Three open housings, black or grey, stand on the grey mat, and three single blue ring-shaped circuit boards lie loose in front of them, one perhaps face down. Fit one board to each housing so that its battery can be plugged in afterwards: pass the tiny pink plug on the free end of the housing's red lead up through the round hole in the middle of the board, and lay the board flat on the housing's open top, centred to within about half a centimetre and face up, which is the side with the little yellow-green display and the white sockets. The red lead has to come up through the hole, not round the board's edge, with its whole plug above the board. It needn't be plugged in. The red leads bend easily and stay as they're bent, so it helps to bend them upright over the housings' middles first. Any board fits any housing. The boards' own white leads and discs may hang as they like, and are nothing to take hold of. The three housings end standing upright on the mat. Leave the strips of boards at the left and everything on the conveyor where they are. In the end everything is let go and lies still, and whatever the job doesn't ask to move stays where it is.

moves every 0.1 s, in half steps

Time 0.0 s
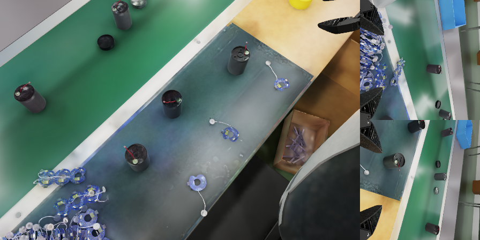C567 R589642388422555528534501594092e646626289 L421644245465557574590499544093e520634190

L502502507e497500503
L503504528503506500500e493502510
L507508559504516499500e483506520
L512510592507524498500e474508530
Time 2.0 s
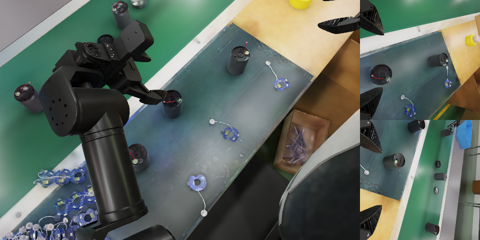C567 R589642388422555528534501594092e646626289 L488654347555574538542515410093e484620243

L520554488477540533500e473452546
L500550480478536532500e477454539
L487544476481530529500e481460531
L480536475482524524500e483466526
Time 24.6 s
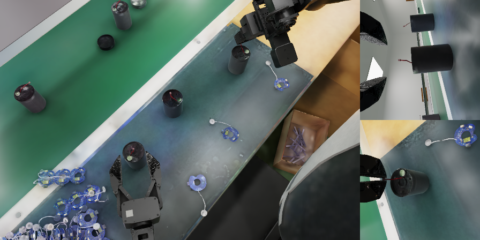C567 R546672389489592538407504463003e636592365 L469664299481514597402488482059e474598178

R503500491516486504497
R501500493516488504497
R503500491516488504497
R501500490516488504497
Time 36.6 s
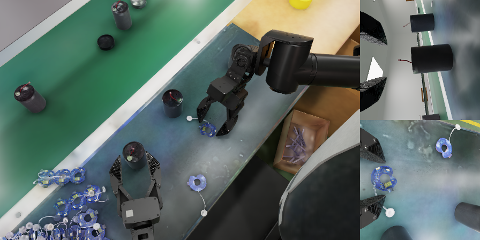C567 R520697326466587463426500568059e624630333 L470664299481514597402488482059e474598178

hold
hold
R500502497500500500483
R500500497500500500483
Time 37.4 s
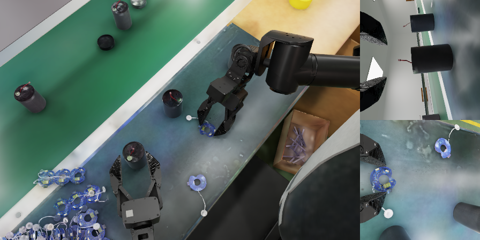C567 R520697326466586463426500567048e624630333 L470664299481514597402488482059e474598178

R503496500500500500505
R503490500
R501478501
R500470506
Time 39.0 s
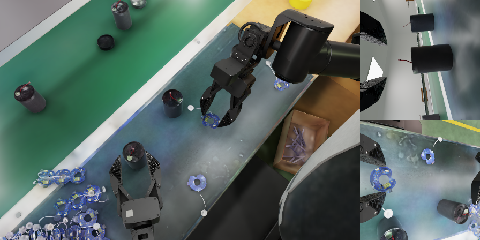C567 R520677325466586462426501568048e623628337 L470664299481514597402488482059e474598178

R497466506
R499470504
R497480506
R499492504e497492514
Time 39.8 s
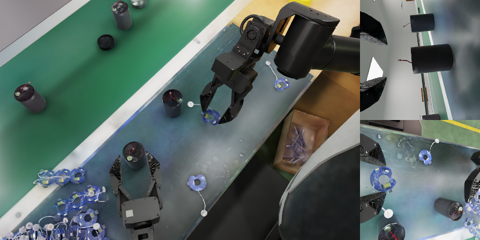C567 R520673325466586463426500567048e622627340 L470664299481514597402488482059e474598178

hold
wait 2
R486496514500502500500e487498510
R457486547500510500500e458490532
R425472583501518499500e429476554
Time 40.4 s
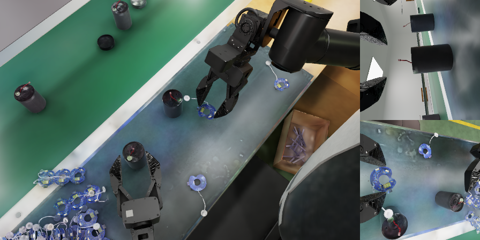C567 R515671332465587464430501571048e618625344 L470664299481514597402488482059e474598178

R407452605503522500500e412464565
R411442601503520503500e419458561
R439454572503514503500e447466541
R474480530501506501500e476484516
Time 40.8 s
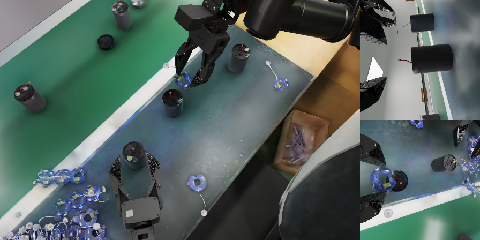C567 R501662349460587470439499579048e605619354 L470664299481514597402488482059e474598178

R493498502
R497504494
R499502496
hold
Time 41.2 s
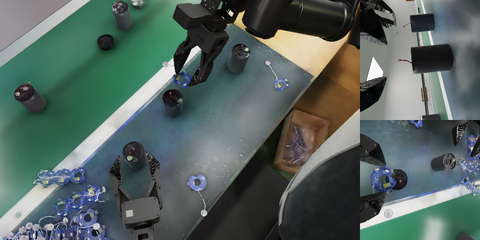C567 R501662349460587470439500579048e604618354 L470664299481514597402488482059e474598178

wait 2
R490506493
R481512488
R477514486
R483510492
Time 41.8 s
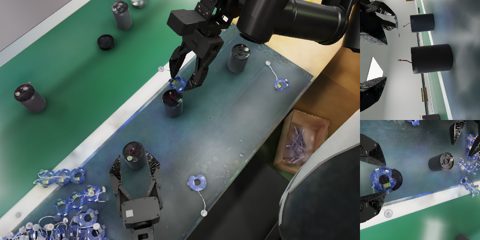C567 R498664346460587469439500579048e601619353 L470664299481514597402488482059e474598178

R483510492
R481512490
R479514488
R483510492
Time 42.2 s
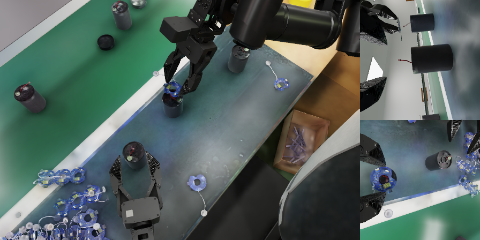C567 R494666344460587469439500579048e598620351 L470664299481514597402488482059e474598178

R489508495
R491510497
R496518499
R499524501
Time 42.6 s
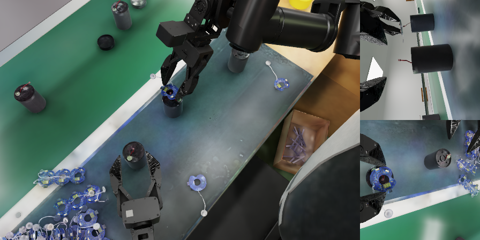C567 R492669343460587470439499579048e597621350 L470664299481514597402488482059e474598178

R506528500
R507528498
R507526498
R507526498
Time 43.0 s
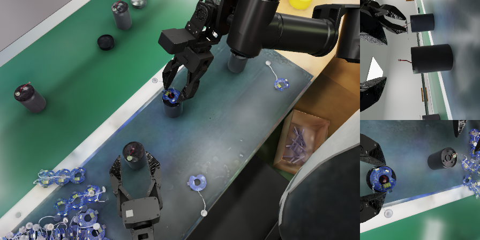C567 R493674343460587470439499579048e598623349 L470664299481514597402488482059e474598178

R506522500
R503518500
R501508501
hold
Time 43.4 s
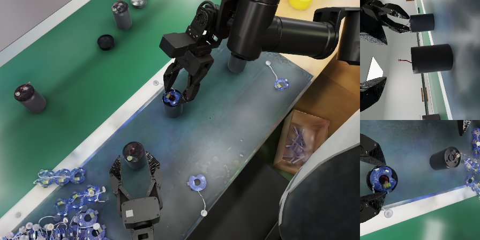C567 R494676343461587470439500579048e599623348 L470664299481514597402488482059e474598178

R501500501500500500514
R501500501500500500512
R501500501500500500509
hold
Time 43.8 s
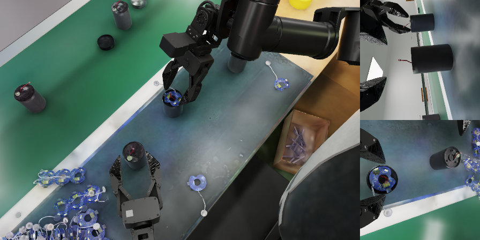C567 R494676343460587470439500579059e599623348 L470664299481514597402488482059e474598178

hold
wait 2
R500488500
R500476500
R500470506
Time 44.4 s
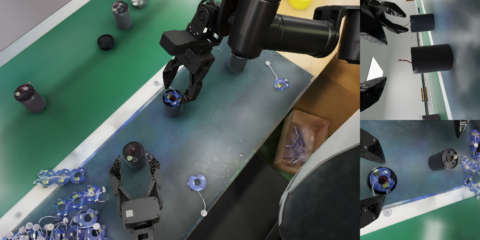C567 R494674342461587469439500579059e599623348 L470664299481514597402488482059e474598178

R504470507
R507472510
R506470511
R504472510
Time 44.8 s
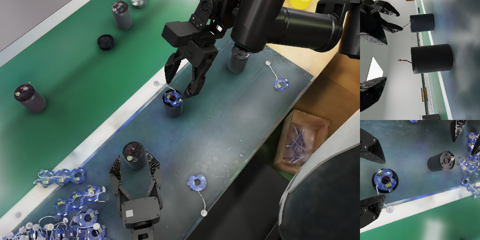C567 R495669343461587469439500579059e599621350 L470664299481514597402488482059e474598178

R504470510
R506470508
R506470511
R506470508
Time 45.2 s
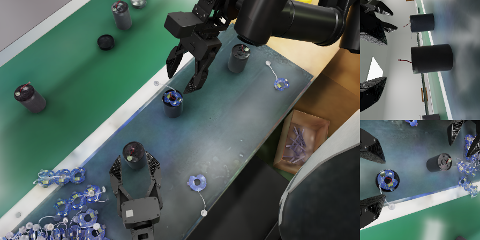C567 R497663345461587469439500579059e600619353 L470664299481514597402488482059e474598178

R504472510
R502482507
R500492503
R500498500
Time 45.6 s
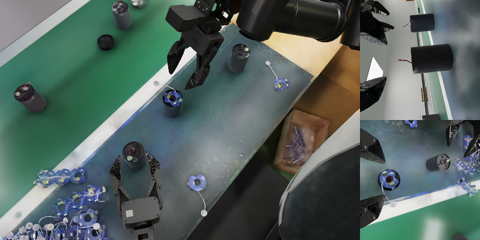C567 R498660346460587470439500579059e600618354 L470664299481514597402488482059e474598178

hold
hold
R498506490500498500500e497500500
R495526456503488500500e496500501
R494552411506474500500e493498502
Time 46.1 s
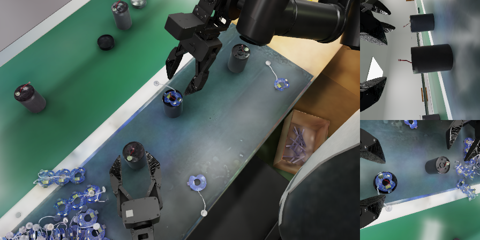C567 R496663340462587469434498576059e600618354 L470664299481514597402488482059e474598178

R503572370504462499500e490498502
R520586347504458499500e490498502
R539590335501458499500e492498500
R561588336497460497500e494498500
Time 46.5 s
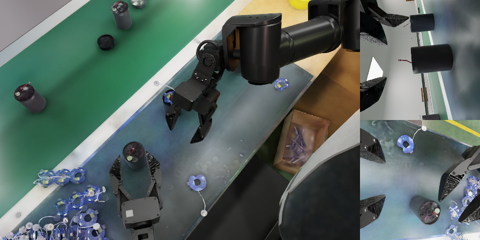C567 R501680309471587460416497554059e598618354 L470664299481514597402488482059e474598178

R571578357496468496500e496498501
R569560391496476496500e497498503
R547536434497484497500e499498501
R521516476499494499500e499498501
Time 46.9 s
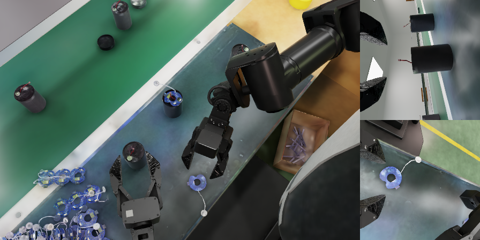C567 R512690290479586454409500541059e598617354 L470664299481514597402488482059e474598178

R503504497
hold
hold
hold
R499506496
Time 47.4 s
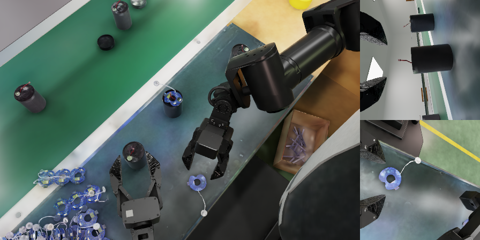C567 R512690290479586454409500541059e598617355 L470664299481514597402488482059e474598178

R497510492
R496510487
R497510489
R497508489
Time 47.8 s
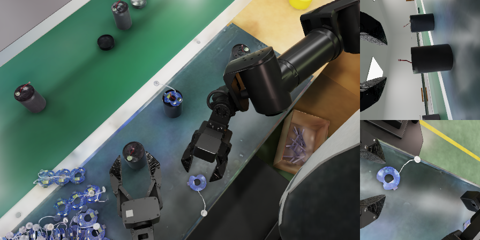C567 R511692288479586454409500542059e597618354 L470664299481514597402488482059e474598178

R497508489
R497508489
R498508490
R498506490
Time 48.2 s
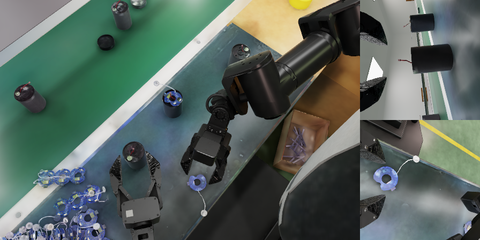C567 R511694287479586454409500542059e596619353 L470664299481514597402488482059e474598178

R498506490
R498504493
R500506494
R500508497
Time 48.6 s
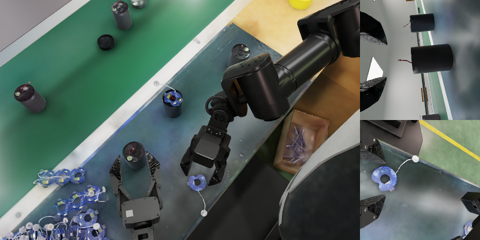C567 R511695286479586454409500541059e596619352 L470664299481514597402488482059e474598178

R500508497
R500508497
R499508496
R501508496
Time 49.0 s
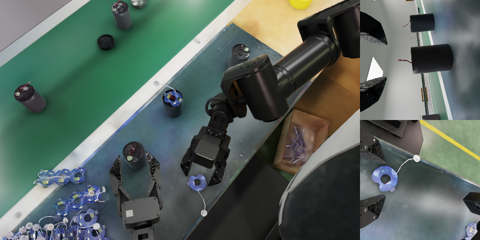C567 R511696287479586454409500542059e596620352 L470664299481514597402488482059e474598178

R500508497
R500508497
R500506497
R499502496
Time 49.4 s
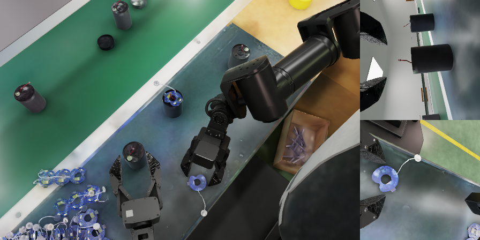C567 R511697287479586454409500542059e596620351 L470664299481514597402488482059e474598178

R499500496
hold
hold
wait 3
R500500500500500500483
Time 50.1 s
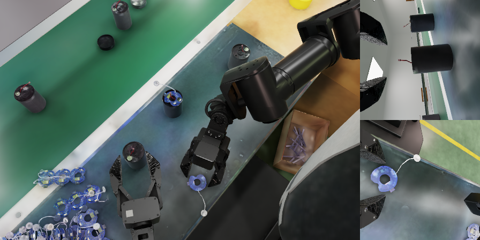C567 R511697286479586454409500541057e596620351 L470664299481514597402488482059e474598178

R500500500500500500483
R500500500500500500487
R501502501501500499494
R501502501501500499495
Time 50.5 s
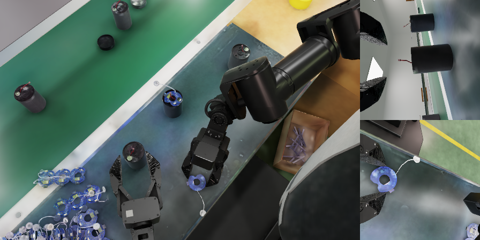C567 R510697286479586454409500541048e596620351 L470664299481514597402488482059e474598178

R501502501500500500495
R501494501500500500504
R501488501
R501476501
